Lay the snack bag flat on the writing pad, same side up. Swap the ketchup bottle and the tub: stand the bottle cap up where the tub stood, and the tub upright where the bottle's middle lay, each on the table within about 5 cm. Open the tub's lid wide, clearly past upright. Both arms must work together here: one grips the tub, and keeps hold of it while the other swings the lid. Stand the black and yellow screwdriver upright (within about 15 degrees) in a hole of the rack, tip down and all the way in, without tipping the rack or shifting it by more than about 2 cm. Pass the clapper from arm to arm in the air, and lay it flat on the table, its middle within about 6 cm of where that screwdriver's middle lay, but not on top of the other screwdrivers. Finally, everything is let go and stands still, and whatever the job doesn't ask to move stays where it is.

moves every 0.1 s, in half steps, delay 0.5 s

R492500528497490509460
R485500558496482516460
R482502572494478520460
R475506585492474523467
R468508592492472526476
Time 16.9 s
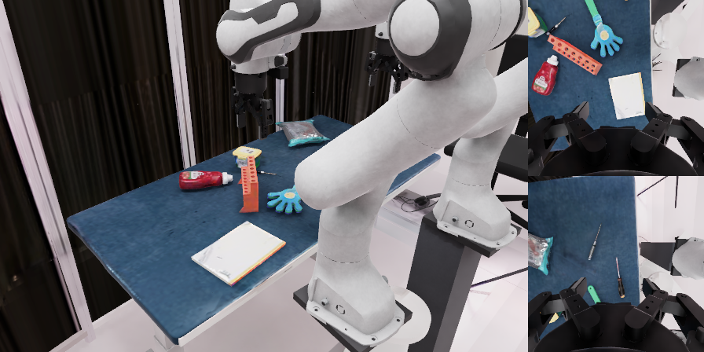C530 R592608569501600502562501422083e664525474 L492610491500600500560500420085e565525398

R465508587492474523484
R464512591493472524493
R463514595495470525500
R465516589496472524500
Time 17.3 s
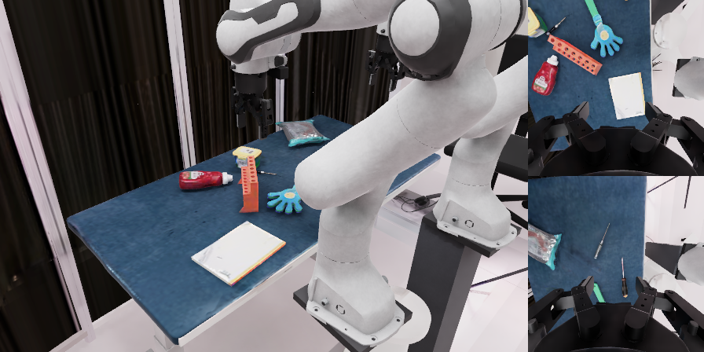C530 R592607576493600501568506427056e663524478 L492610491500600500560500420085e565525398

R467520594497472523500
R467522596499472524500
R467522591500474523500
R468526595502474524500
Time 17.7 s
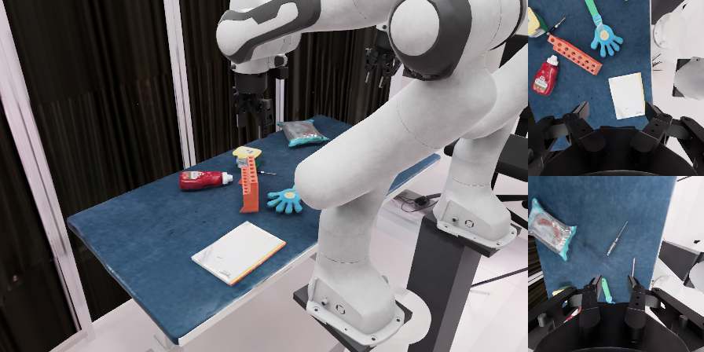C530 R588607588480598497576513437040e660520489 L492610491500600500560500420085e565525398

R468530601503474525500
R470530596503474523500
R471534601506474523500
R470536602506474523500
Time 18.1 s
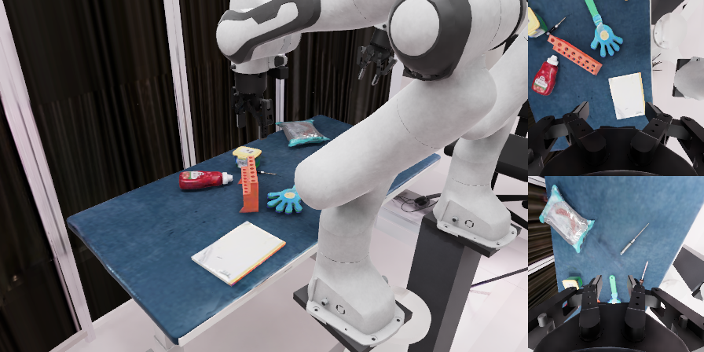C530 R585609600468595493581523447040e654518500 L492610491500600500560500420085e565525398

R471536595506474523500
R471538595506474523500
R472540596506472523500
R474538592506474523500
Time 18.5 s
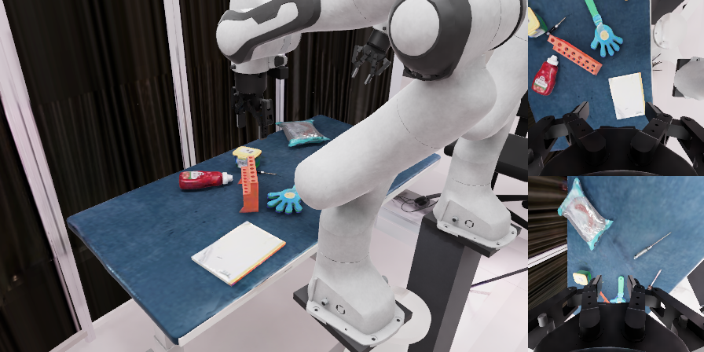C530 R581612614455589491583537458040e645518513 L492610491500600500560500420085e565525398

R477542598507474524500
R478546599509474525500
R480546598509476525500
R477552598509476525500
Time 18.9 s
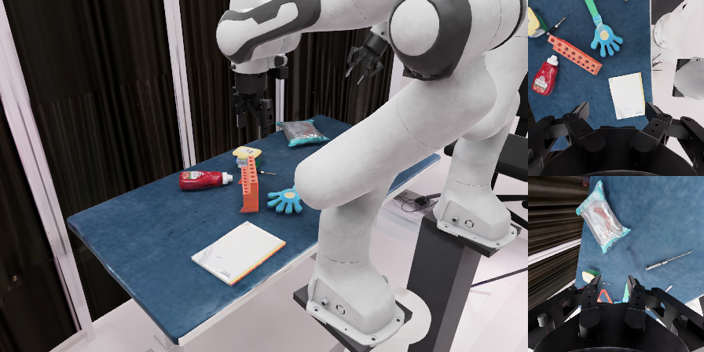C530 R577616625447584489582548468040e636520523 L492610491500600500560500420085e565525398

R475558596509476525500
R472560596510476527500
R474566595510478527500
R474570592510478527500
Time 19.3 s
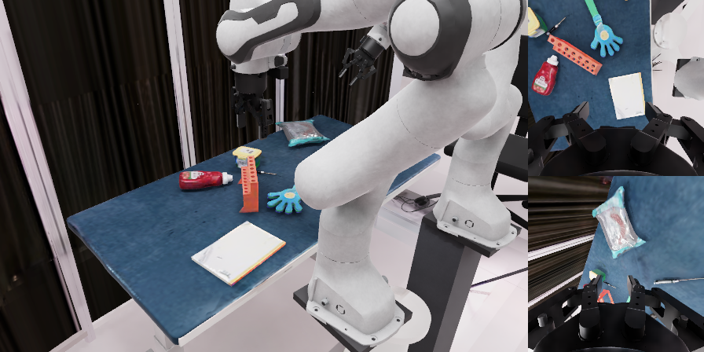C530 R574620637438577486578559479040e626526536 L492610491500600500560500420085e565525398

R474574589510480527500
R479556567507484521500
R482562561506486520500
R482564558507486518500
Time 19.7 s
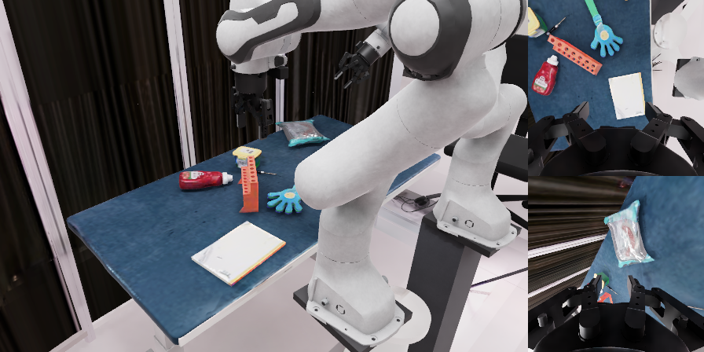C530 R572627649430569484571570490040e621535549 L492610491500600500560500420085e565525398

R481572562507486521500
R485558550506488517500
R486568545506490517500
R486574545506490517500
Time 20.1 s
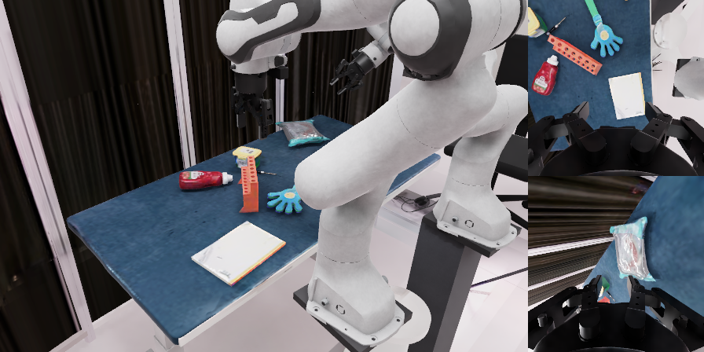C530 R569638660424562482563577499040e619548563 L492610491500600500560500420085e565525398

R485578544507490518500
R488566538504490516500
R490562535506492514500
R490552533504492513500
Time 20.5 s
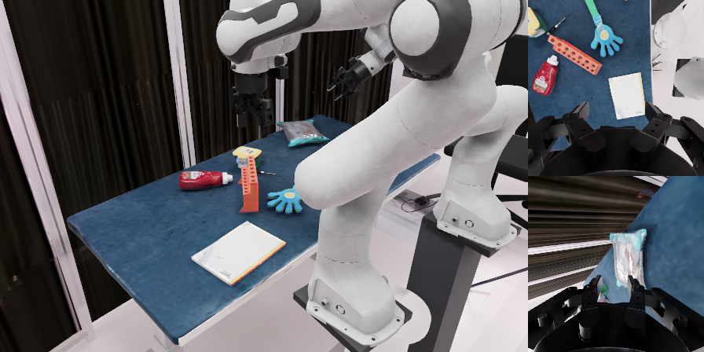C530 R568646666421558480559581503040e620558570 L492610491500600500560500420085e565525398

R490544530504494513500
R490538524503494511500
R493532521503494511500
R493526518503494511500
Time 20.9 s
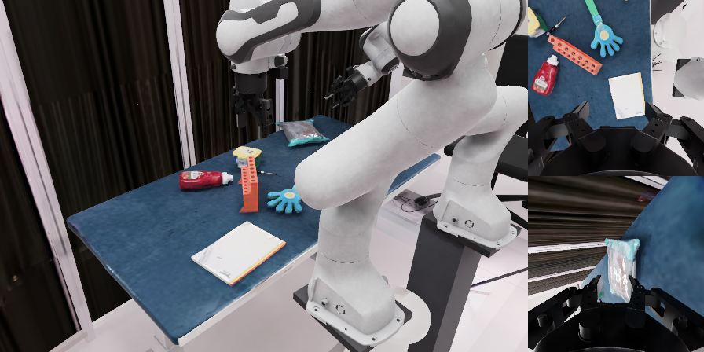C530 R566656670419555480554584507040e621568575 L492610491500600500560500420085e565525398

R494522517501496510500
R494522514501496510500
R496522513501496510500
R494522511501496510500
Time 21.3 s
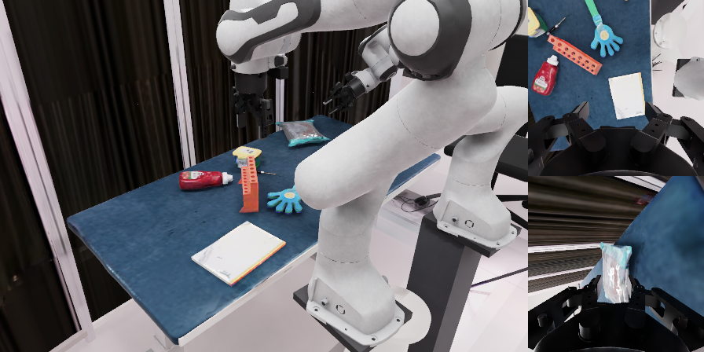C530 R565662673418553479552585509040e623576578 L492610491500600500560500420085e565525398

R496516510501496510500
R496510507501498507500
R497506506501498507500
R497502503501498507500
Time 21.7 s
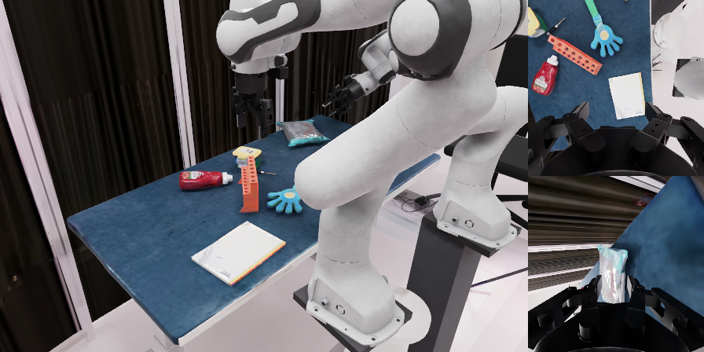C530 R565665675417552479551586511040e623580580 L492610491500600500560500420085e565525398

R497502503501498507500
R497502503501498507500
R500504503
hold
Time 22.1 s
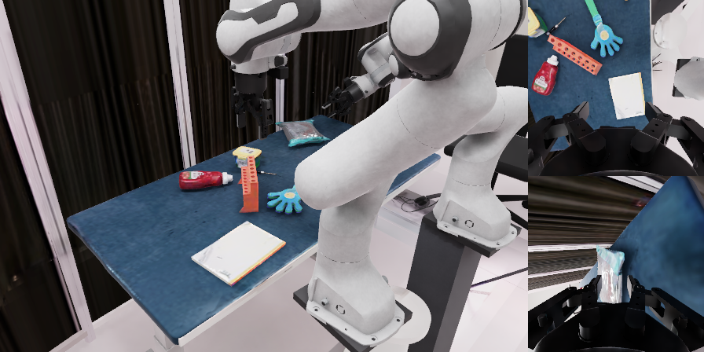C530 R565667676417551478550586511040e624583581 L492610491500600500560500420085e565525398

hold
hold
hold
R496496499
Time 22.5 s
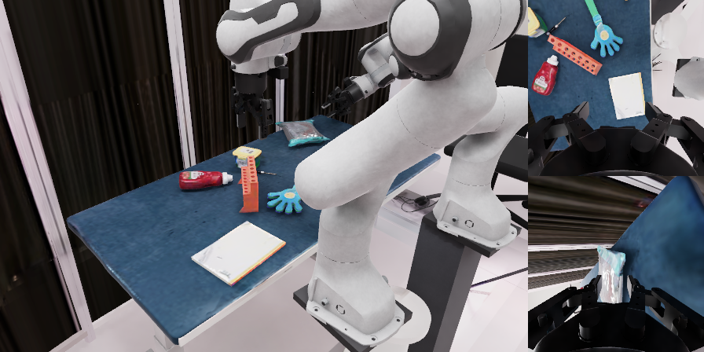C530 R564667676416549478548587512040e625584581 L492610491500600500560500420085e565525398

hold
hold
hold
hold
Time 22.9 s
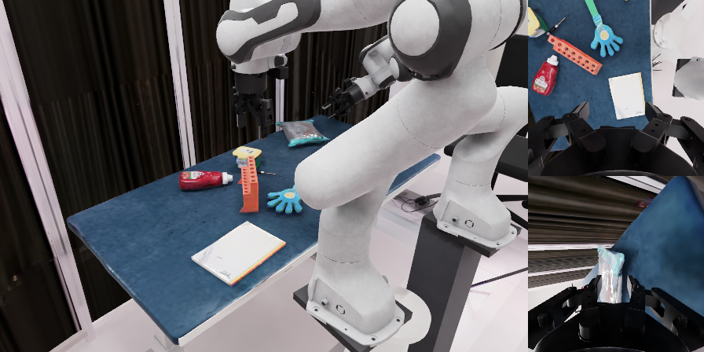C530 R565667676415548478547588513040e625586581 L492610491500600500560500420085e565525398

R487526496
R475550495
R475550495
R465556496
R462552502503500497500
R463540506
R462528507
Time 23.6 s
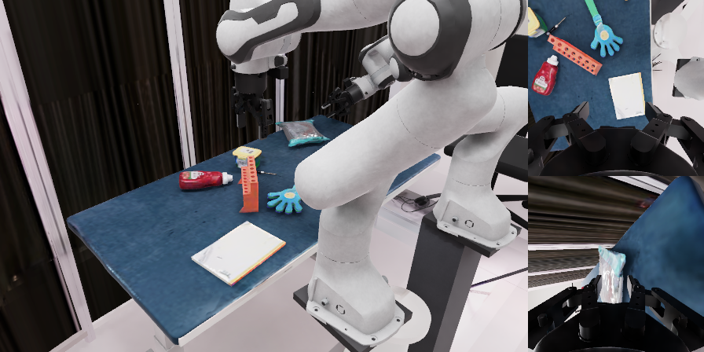C530 R563669675415547477546588512040e625588582 L492610491500600500560500420085e565525398

R465518507
R468510507
R476508510
R479506510
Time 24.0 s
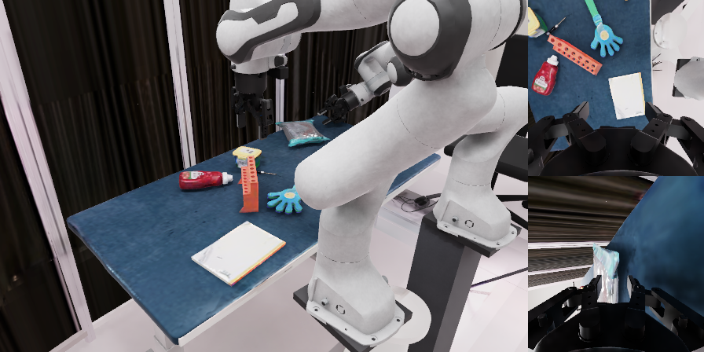C530 R559675673415547475546588512040e623591582 L492610491500600500560500420085e565525398

R480508509501506496500
R479508507500506497500
R477508506500506497500
R476508504500506497500
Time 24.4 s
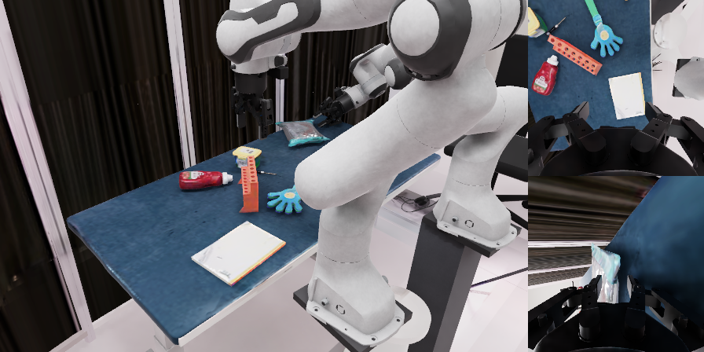C530 R554676672415547475545588513040e622593581 L492610491500600500560500420085e565525398

R482510504499506496500
R489510506499506496500
R493510507499506496500
R497510509499506496500
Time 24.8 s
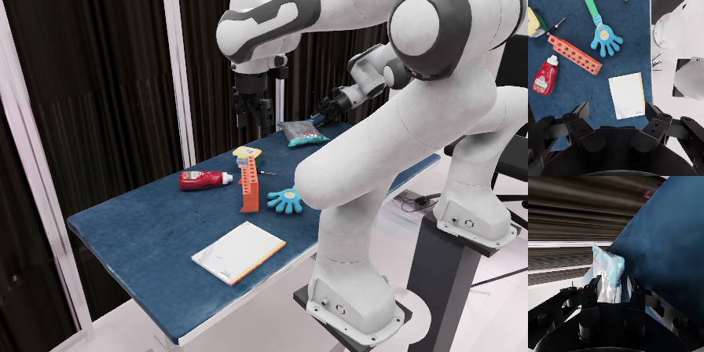C530 R551676672415547475545588514040e621593581 L492610491500600500560500420085e565525398

R497508509499506496500
R497508509499506496500
R496508507
R496506504
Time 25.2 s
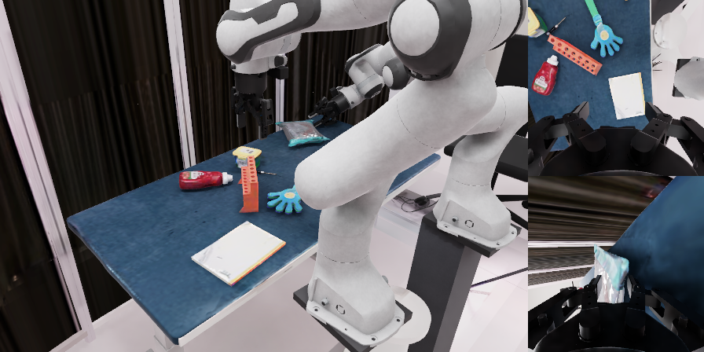C530 R550676672415547475545588514040e620593581 L492610491500600500560500420085e565525398

R496504501
hold
hold
hold
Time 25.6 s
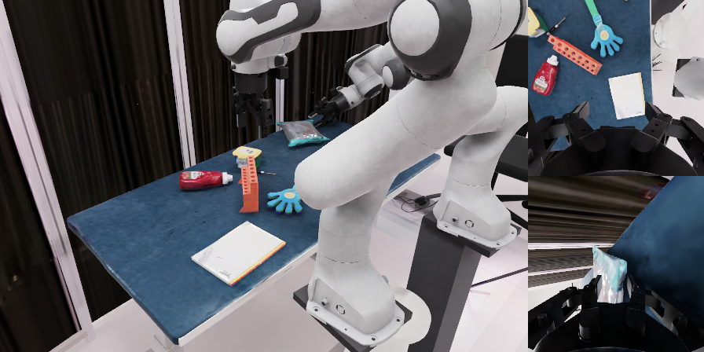C530 R550677673415548477546588512040e620593581 L492610491500600500560500420085e565525398

hold
R501498501500500500460
R501498501500500500460
R501498501500500500463
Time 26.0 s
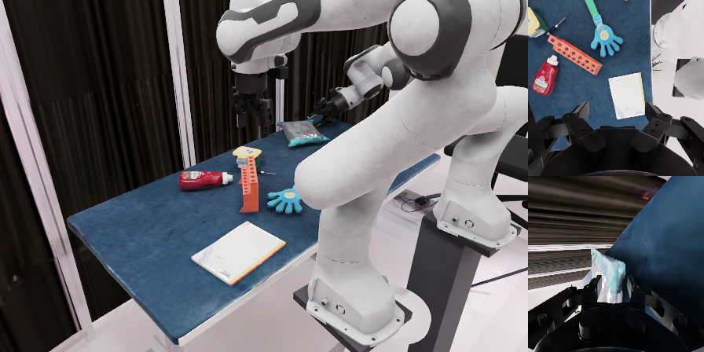C530 R549677673416548477547587512040e619593581 L492610491500600500560500420085e565525398

R503498500500500500472
R503498500500500500480
R503500500501498499487
R504500499501498499487
R504500499501498499487
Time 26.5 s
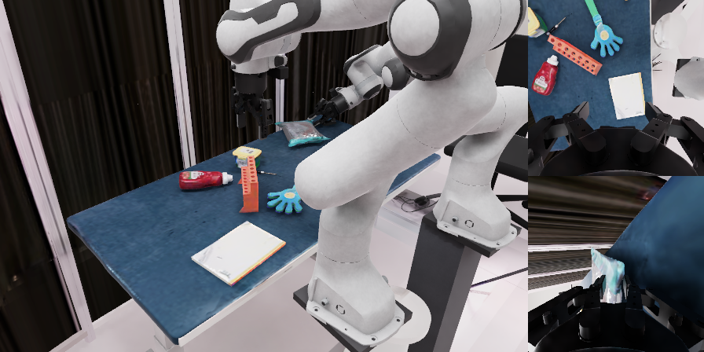C530 R549677673415548477547588512016e619593581 L492610491500600500560500420085e565525398

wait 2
R504502499
R504502499
R503462497
R501422496
R493388473501492496490
R484366445501486493490
R468366404500478489490
R455374372500472486490
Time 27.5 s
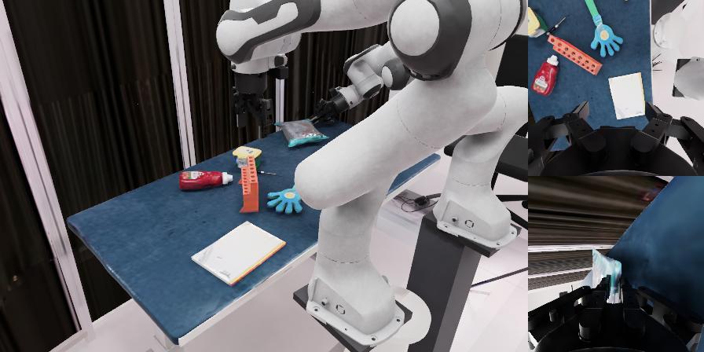C530 R549676673415548478547588513012e619591581 L492610491500600500560500420085e565525398

R465414387497478489490
R471440387497482492490
R479460390496482493490
R482468387497482494490
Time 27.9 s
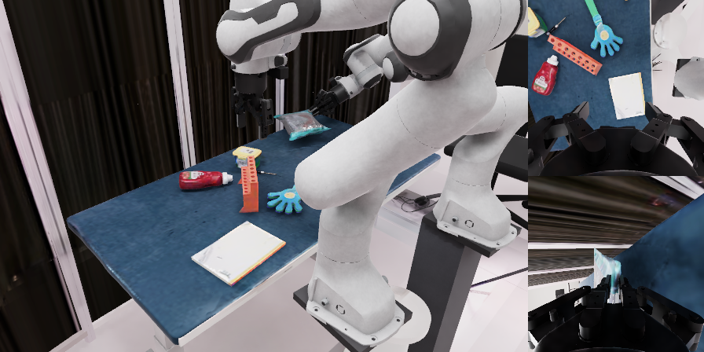C530 R547662672418551475548586519012e618582579 L492610491500600500560500420085e565525398

R487474405499484496490
R482472401500484497490
R478472397500484497490
R472472388501482496490
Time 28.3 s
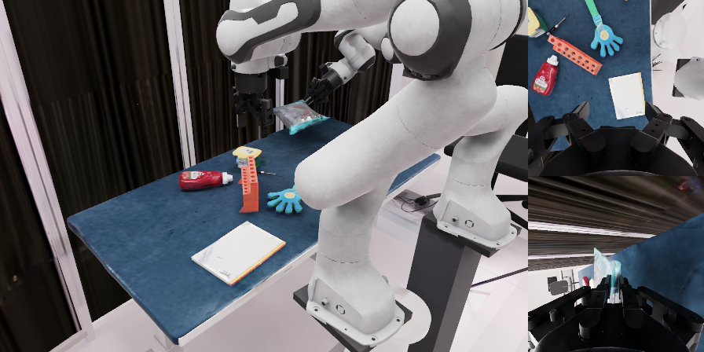C530 R540650659424556467550583525012e613568573 L492610491500600500560500420085e565525398

R477476404501486496490
R475478403503486497490
R474480398501486499490
R472482391501484499490
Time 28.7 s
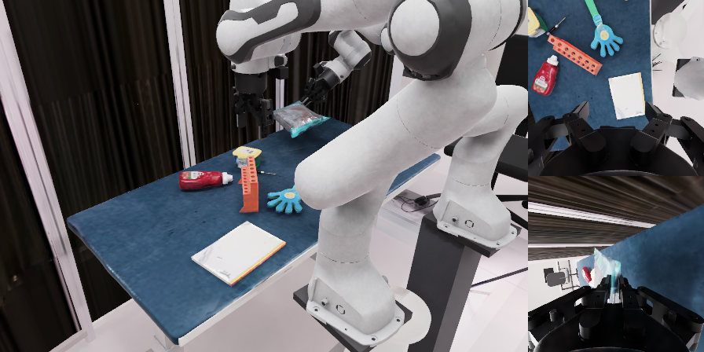C530 R536648649429558461551581529011e611561568 L492610491500600500560500420085e565525398

R477486407501486499490
R475486405501486499490
R474486401501486499490
R471488393501484499490
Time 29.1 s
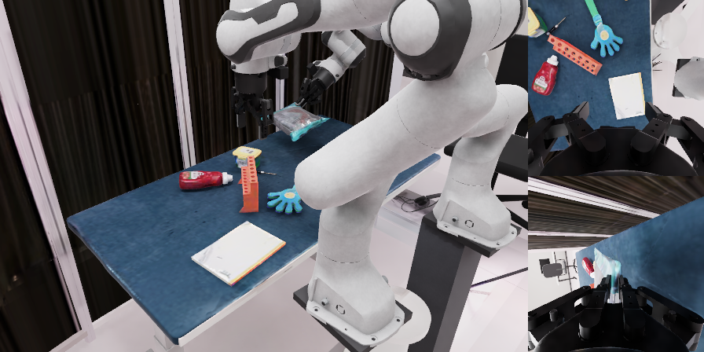C530 R531646637433560456550580533011e608555563 L492610491500600500560500420085e565525398

R477488407503488500490
R477490404503486500490
R475490400503486500490
R474490393500484500490
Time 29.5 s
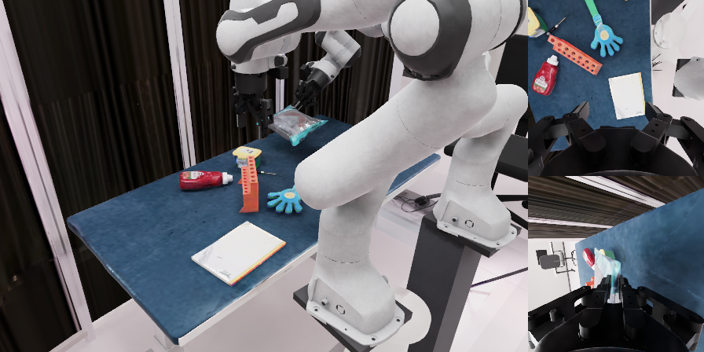C530 R526645626437561451549579536011e606551559 L492610491500600500560500420085e565525398

R481490408500488500490
R478492405500486500490
R478492403501486499490
R474492396501484499490
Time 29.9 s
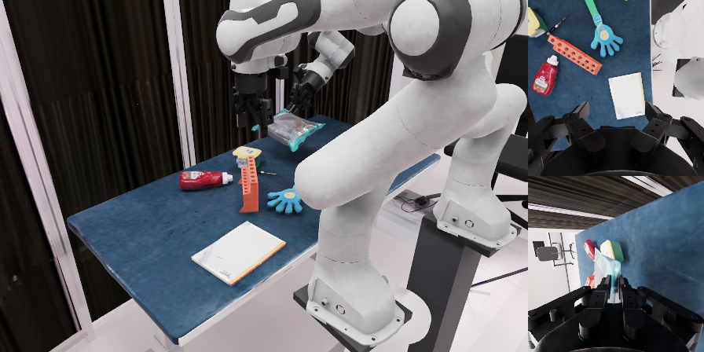C530 R521644615441561447547579540011e605547555 L492610491500600500560500420085e565525398

R480492410503488500490
R479492407501486501490
R479492404500486500490
R478494397500484500490
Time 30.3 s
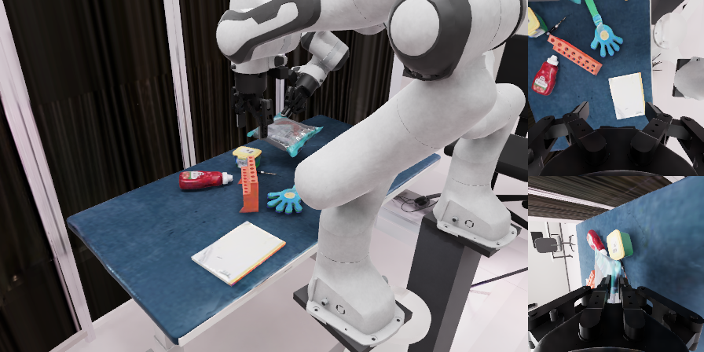C530 R515644602446561442544579542011e603545550 L492610491500600500560500420085e565525398

R482494412500488500490
R480494410500488500490
R479494407500486500490
R477492398499484501490
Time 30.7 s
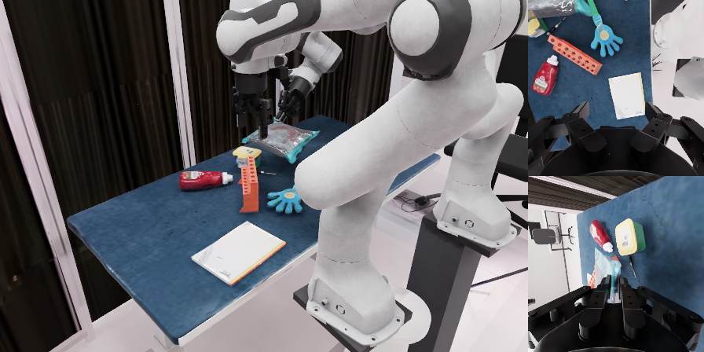C530 R511644593450561439542579545011e602543547 L492610491500600500560500420085e565525398

R484494414500488500490
R482494410500488500490
R482494407500486500490
R478492400499484501490
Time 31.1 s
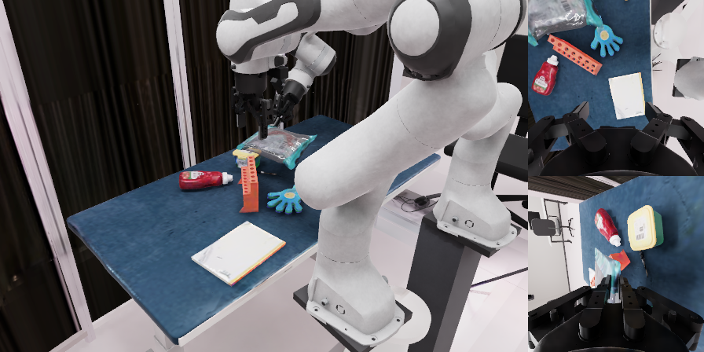C530 R506644582454560435539580547011e600542545 L492610491500600500560500420085e565525398

R484494414500488500490
R482494412500488500490
R482496410497488500490
R477496401497486500490
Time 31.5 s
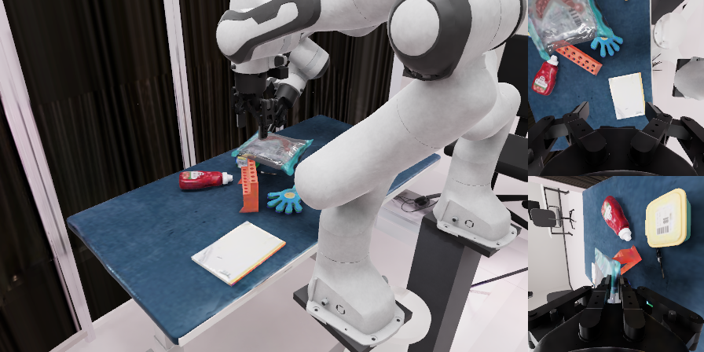C530 R500644569458559431534581548011e598541542 L492610491500600500560500420085e565525398

R484496417497488500490
R481498414497488500490
R478502411496488499490
R472504405496488499490
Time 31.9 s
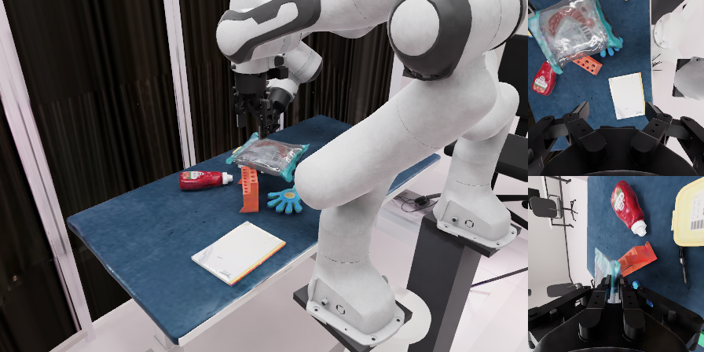C530 R496644559462558428531581549011e597541540 L492610491500600500560500420085e565525398

R478508420496490499490
R472510417496490499490
R468512415494488500490
R464510408494488500490
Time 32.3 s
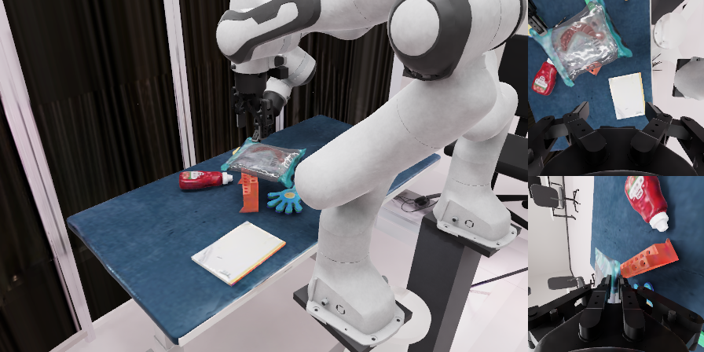C530 R491643548467557425526582550011e595541537 L492610491500600500560500420085e565525398

R467508425494490500490
R461510423494490500490
R458512420492490500490
R454516413492488500490
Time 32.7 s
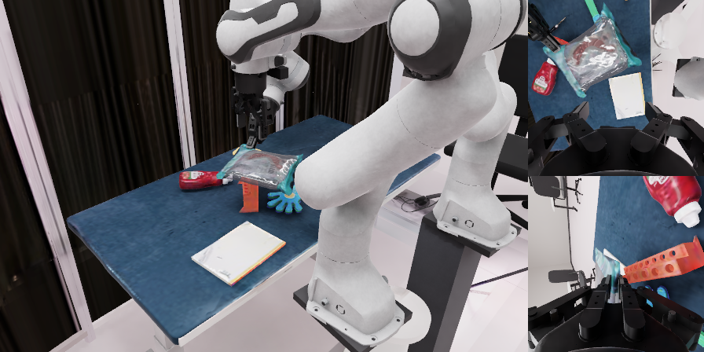C530 R487644535472555421522583550011e592542535 L492610491500600500560500420085e565525398

R460514427492490500490
R458518423492490500490
R457520421490490501490
R454524413490490501490
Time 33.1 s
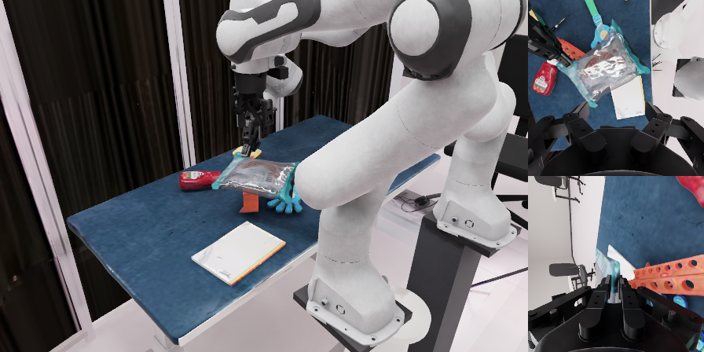C530 R484645525476554419519584550011e589544534 L492610491500600500560500420085e565525398

R460520427492492500490
R458528425492492503490
R458534425490490501490
R456540420489490503490
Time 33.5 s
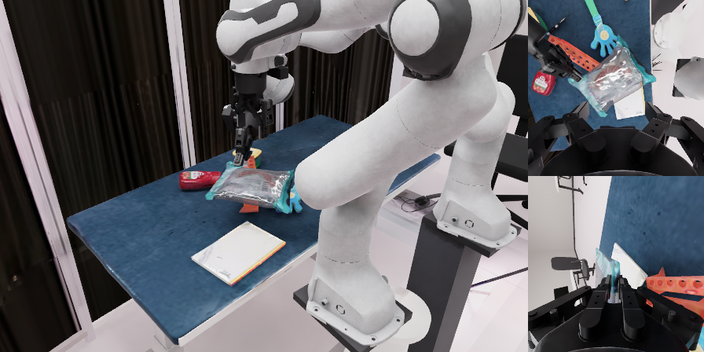C530 R478647513481550416514586548011e584549533 L492610491500600500560500420085e565525398

R461536431492492503490
R461542431492490503490
R460548430490490504490
R458550428490488504490
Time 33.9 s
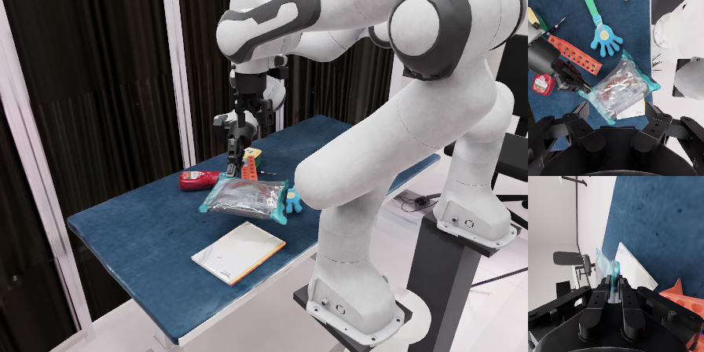C530 R474651504484548414511588547011e580554532 L492610491500600500560500420085e565525398

R466544441492490506490
R473548454493492504490
R480546466494494506490
R484544473496494504490
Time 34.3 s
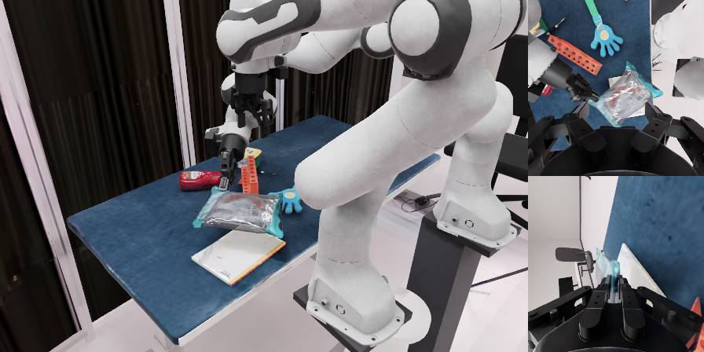C530 R470657495488545412509589544011e575561531 L492610491500600500560500420085e565525398

R487536479496496504490
R489530480497496503490
R491524483
R491520483
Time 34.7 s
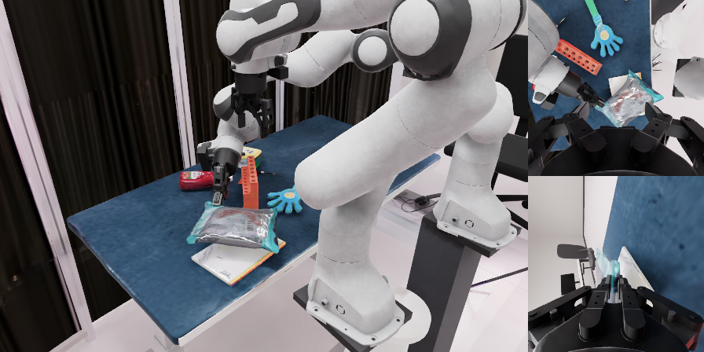C530 R467664488490542410507591542011e571569530 L492610491500600500560500420085e565525398

R493520484
R494520483
R494520483
R494518483
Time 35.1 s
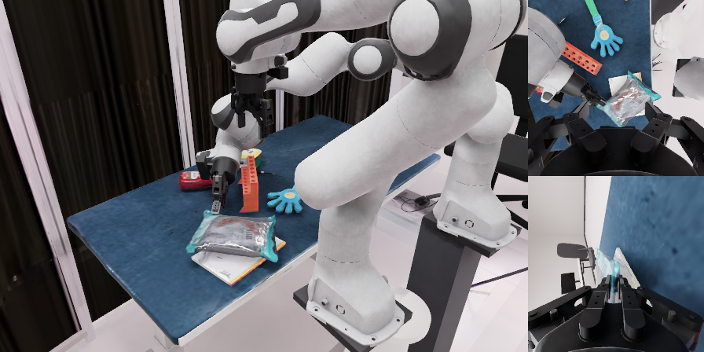C530 R466669487491542410506591541011e569574530 L492610491500600500560500420085e565525398

R494512483
R494506483
R496502484
R496500484
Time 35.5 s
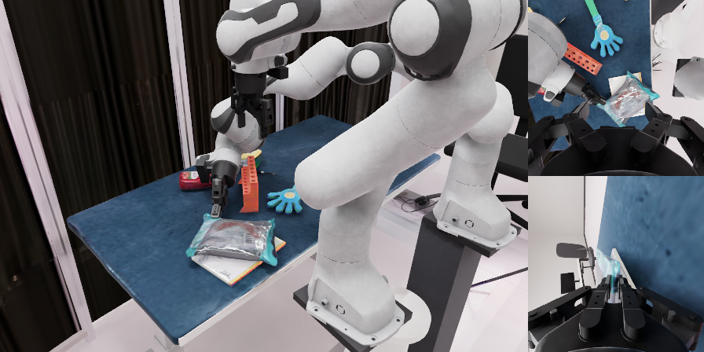C530 R466672488491541409506591541011e568576530 L492610491500600500560500420085e565525398

R497500486
R499502490
R500502494
hold
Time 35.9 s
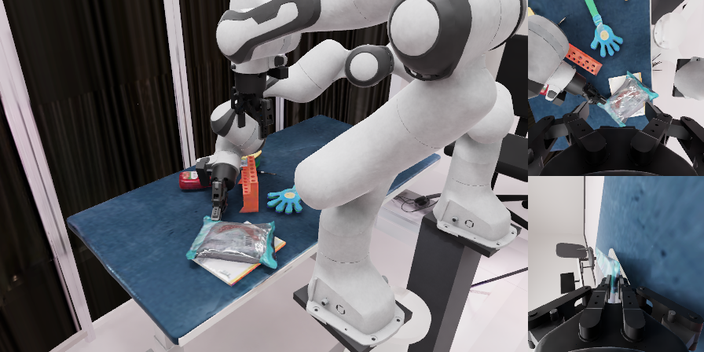C530 R465674487491541409506591541011e568578530 L492610491500600500560500420085e565525398

hold
hold
hold
hold
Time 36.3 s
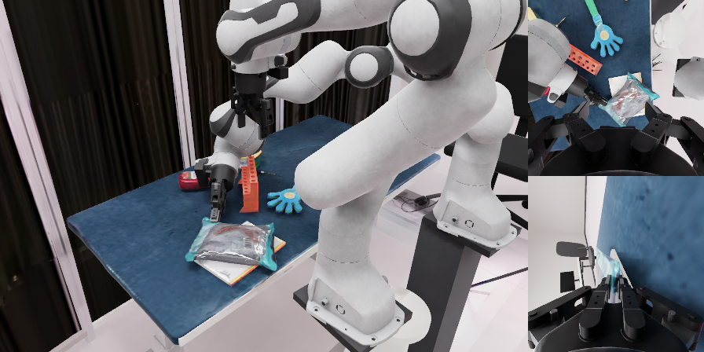C530 R465674485492541409504591541011e567578530 L492610491500600500560500420085e565525398

R500500503500500500529
R501500501500500500529
R501500501500500500528
R501500501500500500520
R501500501500500500512
hold
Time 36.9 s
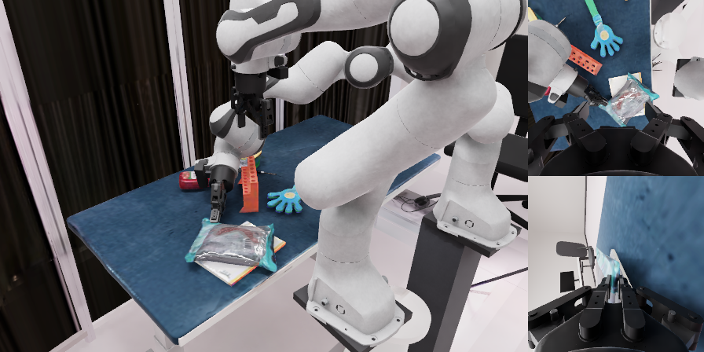C530 R465674485492541409504591541016e567578529 L492610491500600500560500420085e565525398

hold
hold
hold
hold
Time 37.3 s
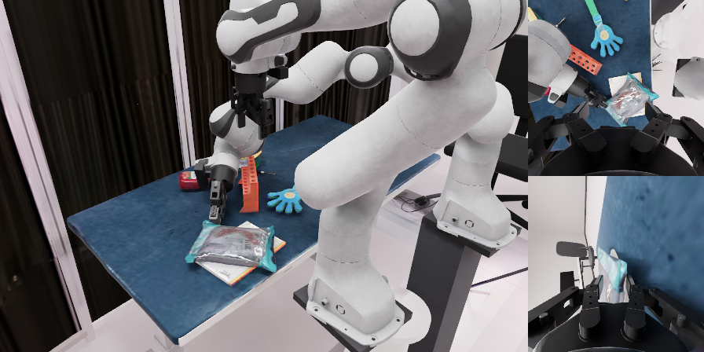C530 R465674485492541409504591541040e567578530 L492610491500600500560500420085e565525398

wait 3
R503498528
R506496557
R508472572
R510446575
R510436561
R514418542500498497500
R519406527504498496500
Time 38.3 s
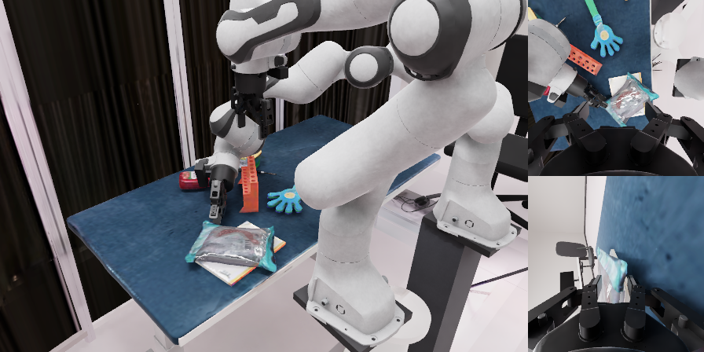C530 R465674489491542410504591541040e568578531 L492610491500600500560500420085e565525398

R524398518507500490500
R528420508507500490500
R540420505510502487500
R551418505513504484500
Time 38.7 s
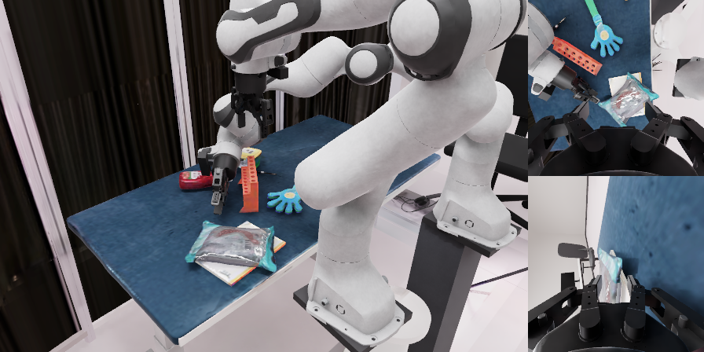C530 R465666499489540409503591540040e571575535 L492610491500600500560500420085e565525398

R557412508514506483500
R551428508513506484500
R564432515517508483500
R575438521521510481500
